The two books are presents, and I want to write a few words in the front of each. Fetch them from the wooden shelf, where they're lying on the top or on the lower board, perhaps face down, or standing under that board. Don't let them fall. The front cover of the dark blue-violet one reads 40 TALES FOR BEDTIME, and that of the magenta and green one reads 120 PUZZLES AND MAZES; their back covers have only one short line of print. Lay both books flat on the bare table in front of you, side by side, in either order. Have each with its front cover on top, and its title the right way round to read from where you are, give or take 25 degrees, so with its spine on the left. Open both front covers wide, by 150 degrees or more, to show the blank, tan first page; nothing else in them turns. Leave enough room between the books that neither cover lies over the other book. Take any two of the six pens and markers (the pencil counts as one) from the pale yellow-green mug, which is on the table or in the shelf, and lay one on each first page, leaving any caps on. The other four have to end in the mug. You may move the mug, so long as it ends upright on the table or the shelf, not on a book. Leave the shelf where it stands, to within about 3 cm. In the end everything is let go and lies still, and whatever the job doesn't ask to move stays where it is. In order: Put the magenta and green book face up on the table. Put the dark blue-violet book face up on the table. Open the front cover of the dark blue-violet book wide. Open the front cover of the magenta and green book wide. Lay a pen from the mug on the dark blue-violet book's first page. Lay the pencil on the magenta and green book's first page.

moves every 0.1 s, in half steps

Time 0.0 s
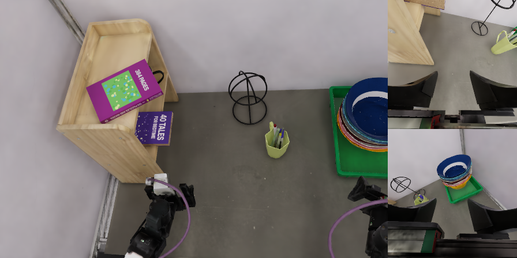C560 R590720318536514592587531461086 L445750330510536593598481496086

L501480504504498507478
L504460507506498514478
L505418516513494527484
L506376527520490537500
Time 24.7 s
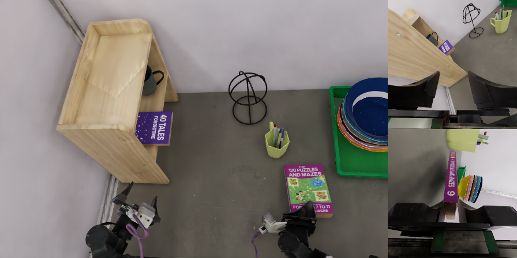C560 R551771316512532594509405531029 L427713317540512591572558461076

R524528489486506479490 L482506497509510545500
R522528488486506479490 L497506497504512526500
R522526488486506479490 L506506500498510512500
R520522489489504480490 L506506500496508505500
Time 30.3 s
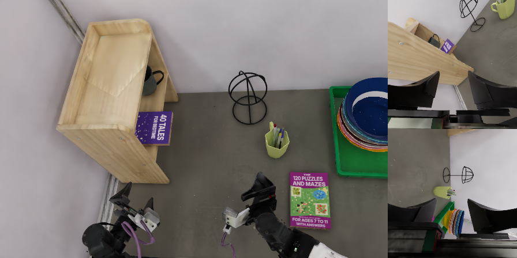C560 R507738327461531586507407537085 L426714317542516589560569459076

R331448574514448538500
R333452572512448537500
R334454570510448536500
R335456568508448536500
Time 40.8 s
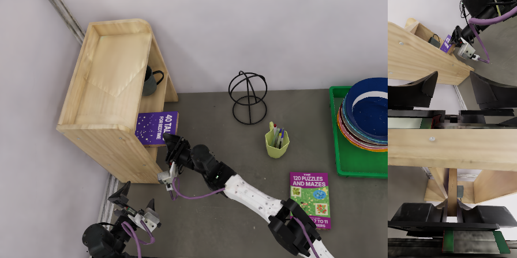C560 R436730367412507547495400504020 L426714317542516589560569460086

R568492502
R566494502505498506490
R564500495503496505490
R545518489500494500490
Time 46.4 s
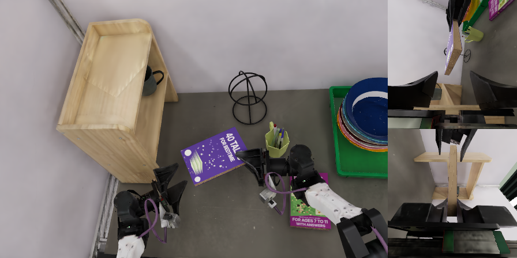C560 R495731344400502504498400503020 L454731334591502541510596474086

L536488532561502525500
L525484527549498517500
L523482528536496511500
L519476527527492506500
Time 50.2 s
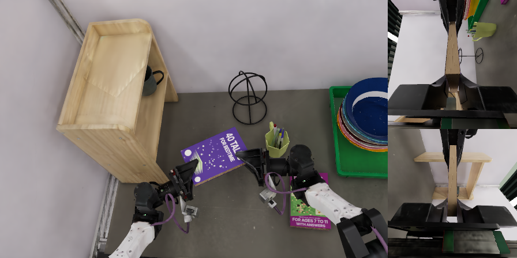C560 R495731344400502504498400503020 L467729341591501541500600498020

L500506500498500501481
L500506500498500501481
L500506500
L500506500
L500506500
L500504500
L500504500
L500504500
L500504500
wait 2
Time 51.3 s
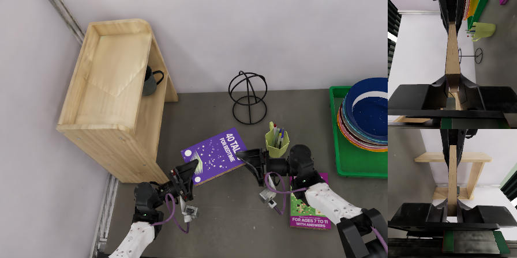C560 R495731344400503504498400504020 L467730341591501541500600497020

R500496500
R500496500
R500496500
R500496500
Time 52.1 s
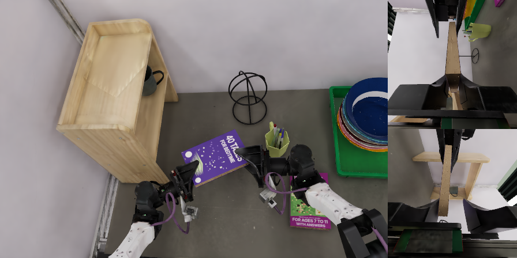C560 R495729344400501504499400501063 L467732341591504541499600493020

R500510500496500499515 L500482500509500497490
R500512500494500498510 L500482500509500497490
R500518500493500496500 L501480498511500497490
R500518500491500495500 L501480498511500497490
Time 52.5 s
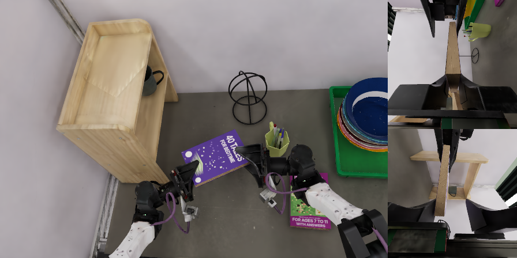C560 R495728344400501505499400499075 L467732342591504541499600493020

R500518500491500495500 L501480498509500499490
R521520500490500497500 L501482498507500498490
R540522500490500497500 L501484498507500498490
R574522498492500498500 L501486498
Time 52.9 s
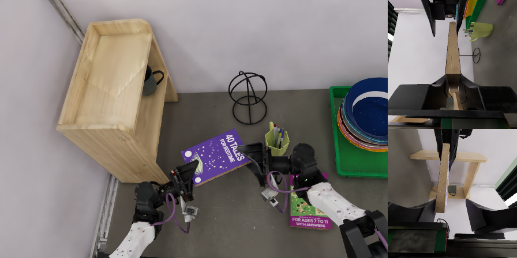C560 R498727345400501506499400498075 L467731341591502541499600496020

R600524493490498497500 L501488498
R606538480478498491500 L501494498
R599548470464498487500
R562564461445500481500 L508504494499490502490
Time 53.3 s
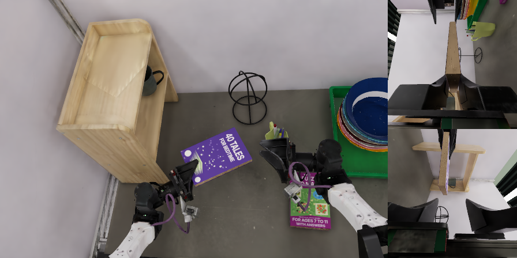C560 R516725346401503511497400500075 L467730341591501542500600497020

R532582456427502478500 L514512488499478504490
R508596454415506476500 L525520479498460506490
R501600463411512475500 L526524477498448508490
R501596463410518472500 L520532483495434509490
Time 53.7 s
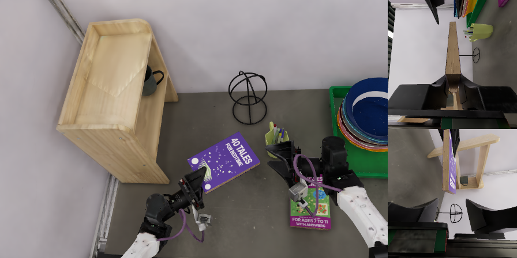C560 R519731342402516513488405529075 L474733335586503551499600496020

R501590463412520473500 L506538495495426511490
R501584463412524473500 L491546501492418512490
R503582463413528475500 L482546503493414510490
R505580462413532475500 L477548499493412508490
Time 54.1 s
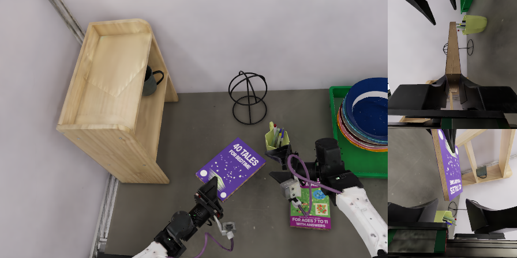C560 R519738338406531516484421559075 L481742330569513571493599490020

R505576462415534478500 L475548494492412506490
R507572464417536479500 L472540489492412498490
R507570464419540479500 L472524487495412490490
R507568462419542479500 L481516488497412482490
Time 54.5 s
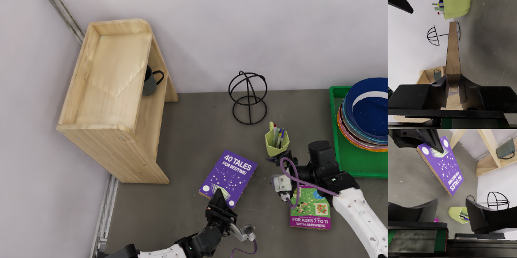C560 R520744334413545518489446583075 L482755325541524588488597479020

R507566462420544482500 L485522481498414480490
R507560464427542484500 L481540480493428488490
R507556469436540484500 L471558479490440499490
R506548473451528489500 L462564486488456511490
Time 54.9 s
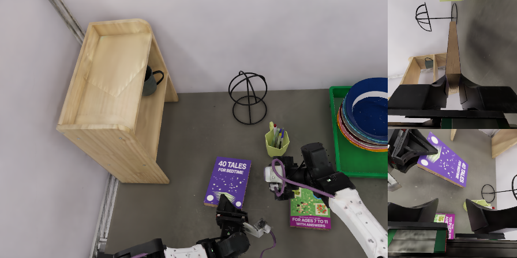C560 R520748331420557520503471596075 L483761322518527595503596472020

R502538480464518493500 L463564491488468519490
R501532484476510497500 L467562492489478524490
R498528487480504496500 L471558493490484524490
R496526486484502497500 L476536495495488522490
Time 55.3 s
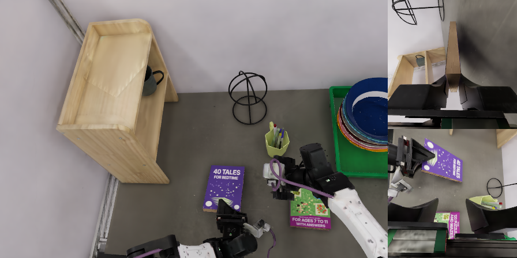C560 R521749330422559521509478597075 L481772321509535593499594465020

R494524486486500498500 L482514499499490516490
R493524488488500498500 L485500500500492513490
R497522491490498499500 L485500500500492513490
R500522494492500498500 L485500500500492513490
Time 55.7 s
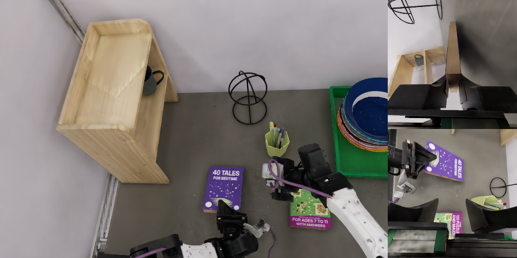C560 R520751329423561519509481598075 L480773321508536593499593464020

R501516496 L485500500502494513490
R501508498 L485500500502494513490
L484500499502494513490
L485500500500496513490
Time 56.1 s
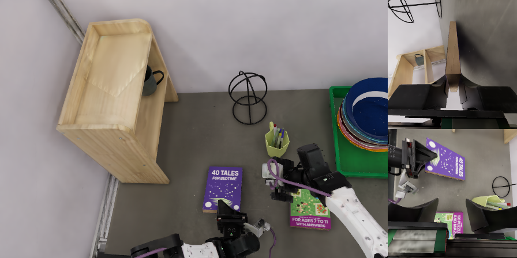C560 R520752328423561518509483598075 L480773321506536593498593464020

L488498498501496509490
L492498500502498507490
L494498500
hold
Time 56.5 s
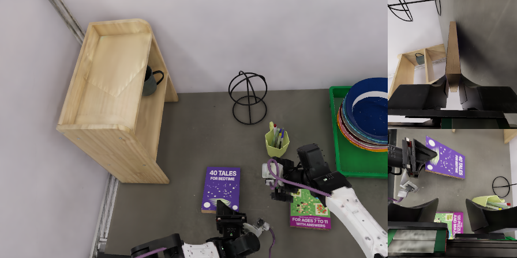C560 R520752328423561518509483598075 L479773321503536593496593464020

hold
hold
hold
hold
hold
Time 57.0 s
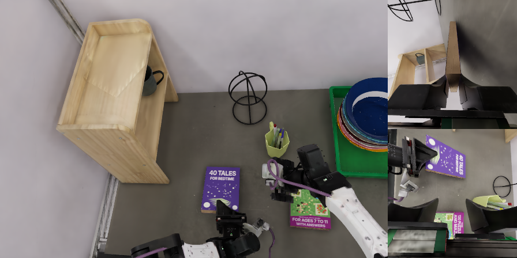C560 R521752328423562518509483598075 L479773321503536593495593464020

hold
hold
R499498502500498500460 L500500500501500498540
R499498502500498500460 L500500500501500498540
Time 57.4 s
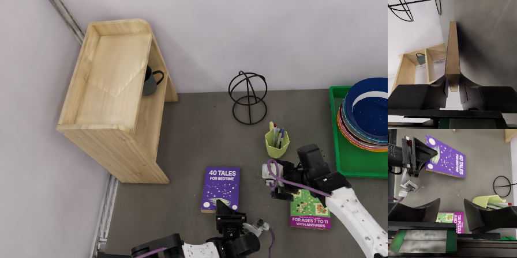C560 R521752328423562518509483598065 L478773321503535593494593465022

R499498502500500500460 L502500501499500498540
R500498500500500500462 L502506499497502497530
R500496500502500501466 L505508497496504499527
R500496500502500501484 L505508497496504499518
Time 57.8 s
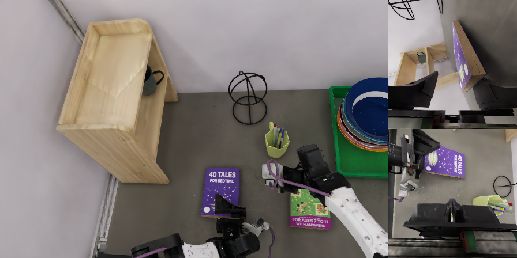C560 R521753328423562517509484598000 L478772321502534594495594466086

L502508499
L502508499
L502508499
L502508499
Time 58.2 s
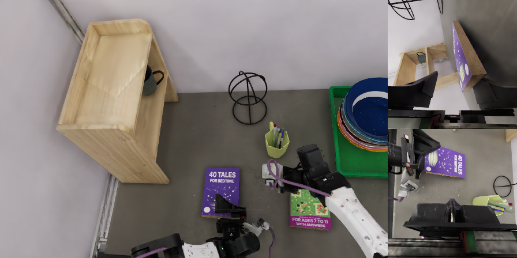C560 R521753328423562517509484598000 L478772321502534594495594466087

L502514494479502500500
L500518492465502500500
L499520475449500501500
L502514459440498496500
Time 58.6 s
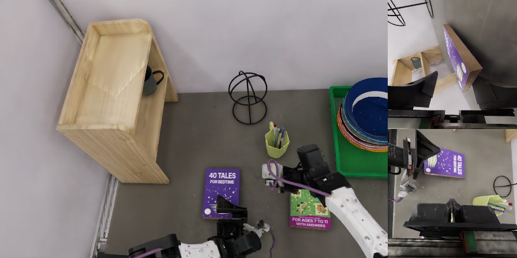C560 R521753328423562517509484598000 L480775319505548588493588453087

L498510432449496497500
L488514410458496500500
L480480414472496502500
L482440428483496501500
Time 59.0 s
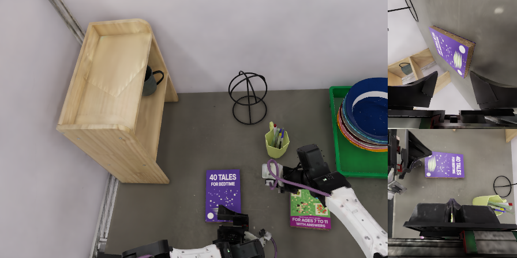C560 R521753328423562517509484598000 L480776308505563578492578438087

L472414477493496475500
L459414512500500454500
L441442536498508439500
L442466551497514434500
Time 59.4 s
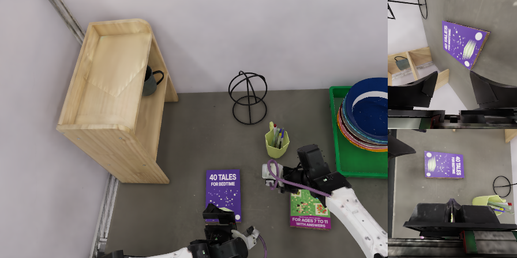C560 R521752328423561518509483598000 L472764309519560578512577438087

L464480556490522430500
L485480554487530427500
L503478545483536432500
L515480534483540438500
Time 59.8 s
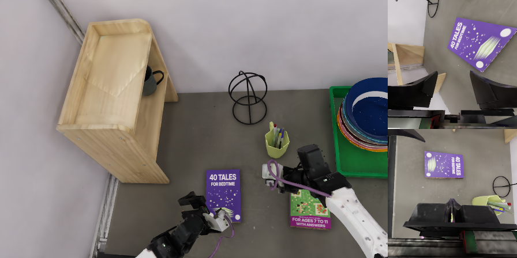C560 R521752328423561518509483598000 L461762319539553575536566434087

L534488511488538459500
L542496494491534474500
L543500484494528486500
L531500487497520491500
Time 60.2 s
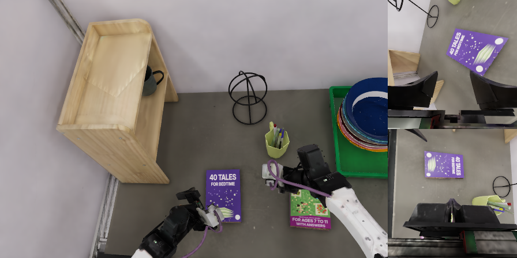C560 R521752328423561518509483598000 L463761321552550569537559429087

L521500492498512493500
L514500494497508495500
L510500495499506498500
L505502497
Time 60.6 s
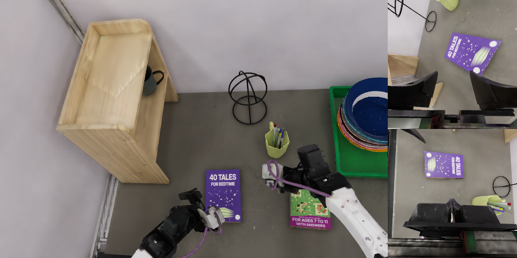C560 R521752328423561518509483598000 L466761320556550566535558426087

hold
hold
hold
hold
hold
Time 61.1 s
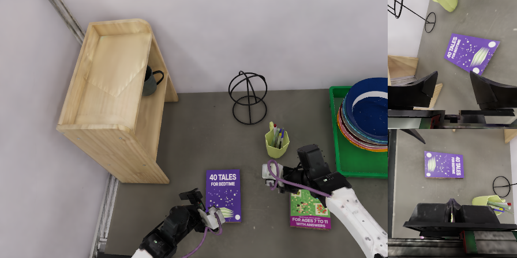C560 R521752328423561518509483598000 L466761320557550565535557426087

R483518501493502496500 L493510508495502490460
R466536502486504490500 L489520515489504482460
R446556504480508483500 L487526521482508476460
R438574510475514480500 L494522519482512471460
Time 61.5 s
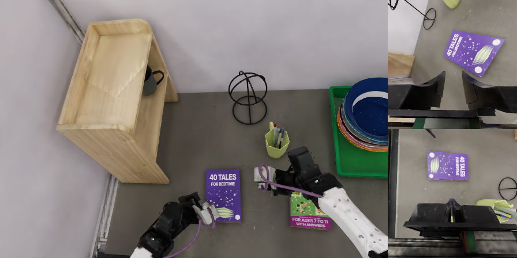C560 R516755326425564514507486599000 L463764322558549565539553424044

R439574521474518477500 L507520512482518471460
R458548527482518482500 L513508504489518476472
R459544531486520483500 L513506504489518474500
R456548528485522481500 L510506507487518473500
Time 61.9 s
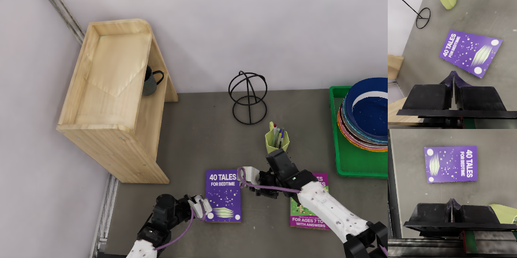C560 R507767326434574509511497599000 L462769325567548557541540418000

R451554525485520481500 L503512511483516474500
R460564521488516486500 L500518513477518472500
R480562517491514489500 L504512514478520470500
R494546521495514494500 L509496517485520473500
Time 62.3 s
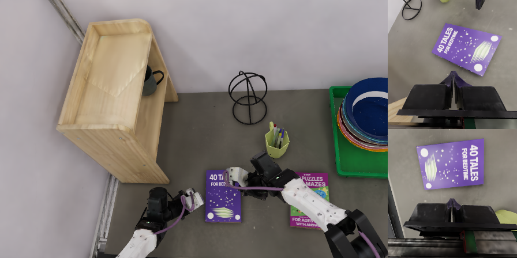C560 R502775326440579508516502599000 L459777326573549547542522412000

R498530520499510498500 L511486524489520474500
R497522516499508498500 L512482522491520474500
R499518510 L508486523489518476500
R500520506497504497500 L505488516489516480500
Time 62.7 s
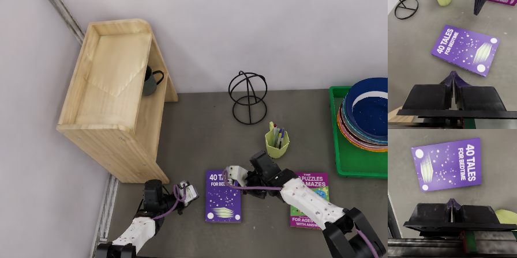C560 R501776328440579510518501598000 L458778329580544540539511409000

R501520504 L507488512491514483500
R501520504 L506490508488514484500
R501518504 L503496505486512485500
R501510504 L501500504483512486500
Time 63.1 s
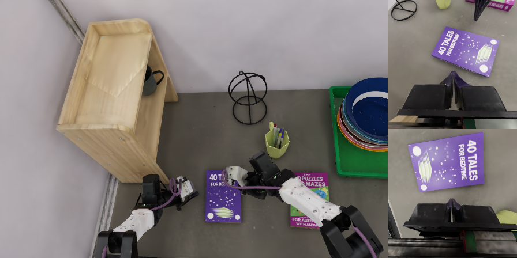C560 R501779328441580509519503598000 L458779332584541535536506407000

R498500506 L502498501485510487500
R498492506 L505492497488510490500
R498492506 L506488494492508491500
R498492506 L506486494494506492500
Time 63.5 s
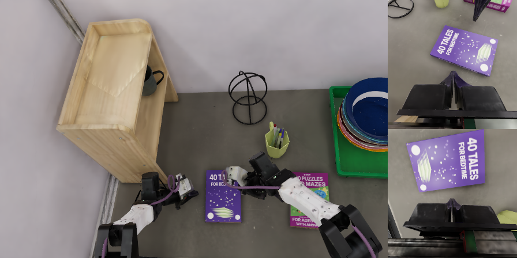C560 R501779328442581509519503598000 L458780332586540532534502406000

R498492506 L506488495494504492500
R498492506 L505488497494504494500
R498492506 L502490499495502494500
R499494504 L502492499
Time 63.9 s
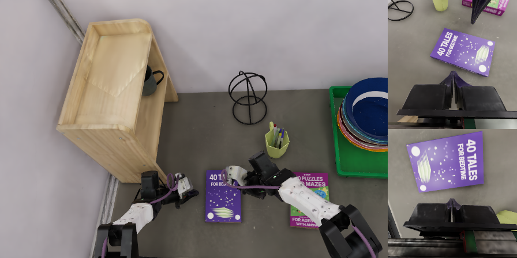C560 R501779329441580509519503598000 L458778332587539530533500406000

L501500496
L501502496
hold
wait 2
R496516499 L502520499
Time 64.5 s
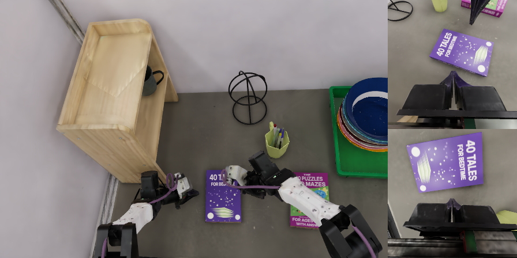C560 R501778329441580509519503598000 L459778332588538530533499405000

R492534500 L504536499
R490548499 L506550500
R489562495 L509550497
R493566488 L507542498
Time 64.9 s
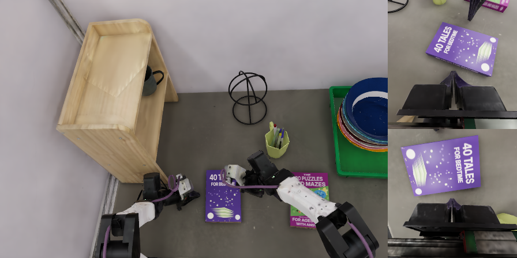C560 R499781331440579511519500598000 L459785332588539529533496406000

R497554482495500496500 L508522502
R500540481 L506512502506498502500
R501528482 L507506498
R502526480495500496500 L512506495
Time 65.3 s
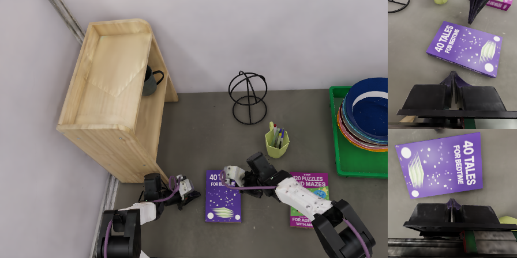C560 R499784332439579512520500598000 L459786333588537531534498406000

R505528478493500496500 L519508491
R505528476493500496500 L521508492
R505526478493500496500 L521510494
R504518487 L518510497501496504500
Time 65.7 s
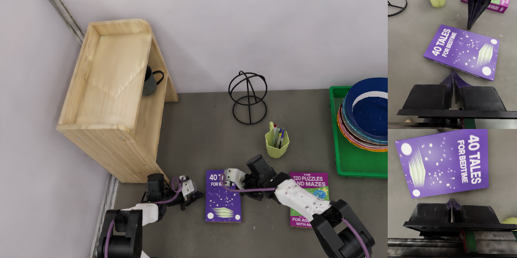C560 R499786329441580510519502598000 L462786332588536529532498405000

R502510494 L518512497500496506500
L513512498498496506500
L507512498498494506500
L501512498498494506500
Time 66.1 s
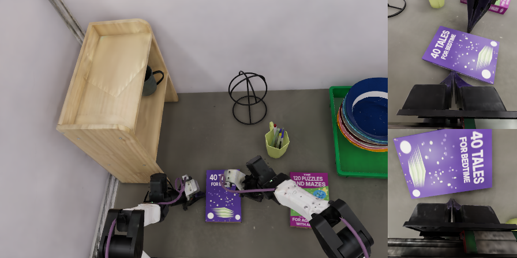C560 R499787328441580510520503598000 L464786332588537529532498405000

L501512498501496504500
L499512496501496504500
L499512496501496504500
L501510496
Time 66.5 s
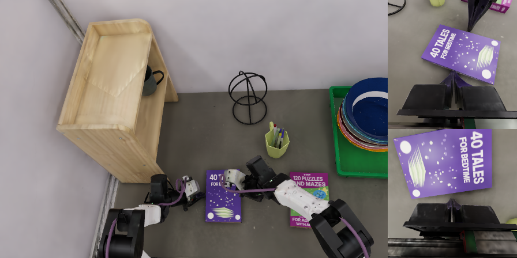C560 R499787329441580510520503598000 L464787332588538530533498406000

L500506500
hold
hold
hold
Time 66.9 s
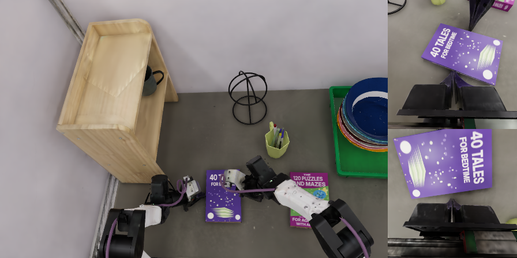C560 R499787328441580510520503598000 L464787332587538531534499406000

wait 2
R487498500
R475498501
R462498501
R451496504
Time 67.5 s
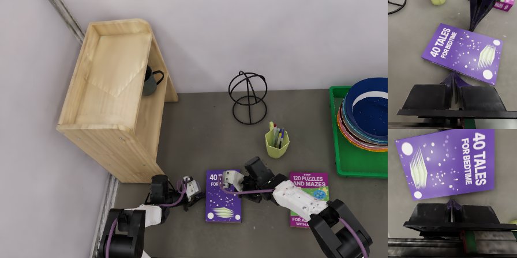C560 R497788328441580509519503598000 L464787332587538531534499406000

R457480510
R472466510
R478448510
R478434510
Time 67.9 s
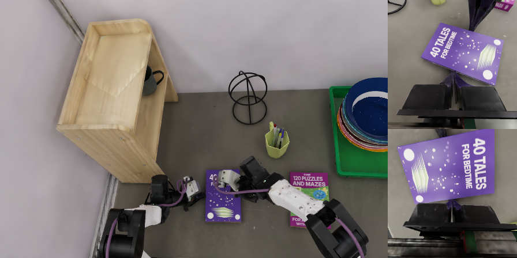C560 R495787328443582509520504598000 L464787332587538531534499406000

R479424508505498506500
R477414508506498506500
R477406506506498506500
R477398508508498509500
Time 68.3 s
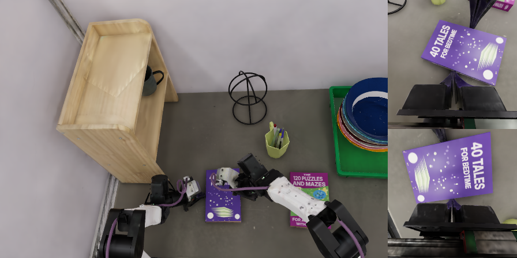C560 R495783328445583507521505598000 L464787332587538531534499406000

R489424507508498509500
R502458507509498511500
R508484502509498524500
R512502502511498539500
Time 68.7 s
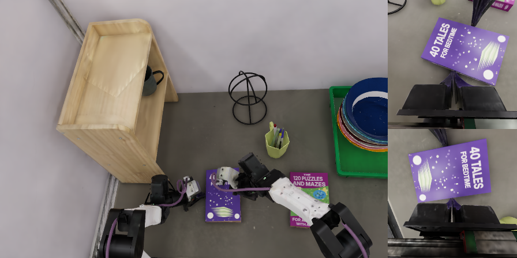C560 R496782327442581508521505598000 L464787332587538531534499406000

R505498506515498555500
R489478522523498568500
R472456531530498574500
R466454529530496572500
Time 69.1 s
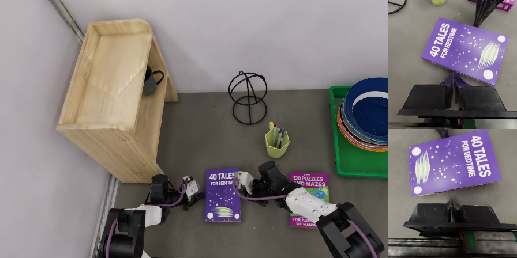C560 R500787326425565512522507597000 L464787332587538531534499406000

R469456526523496553500
R473458521518496537500
R473460519512494522500
R481472513508494515500
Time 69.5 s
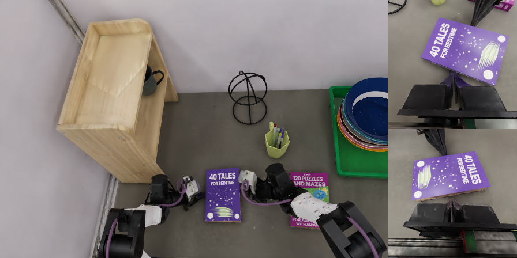C560 R497783328416551517521503598000 L464787332587538531534499406000

R488482505503496509500
R493486504502496507500
R493490502500498506500
R498494501
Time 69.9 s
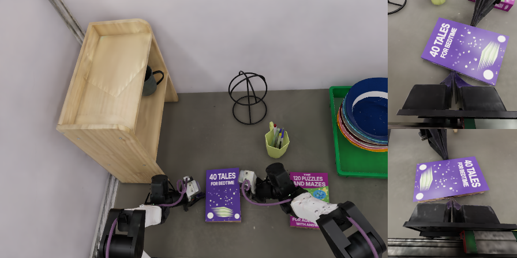C560 R496782328414548516519503598000 L464787332587538531534499406000

R497496503
R499500502
hold
R501500504
R501500504
R501500504
R501498504
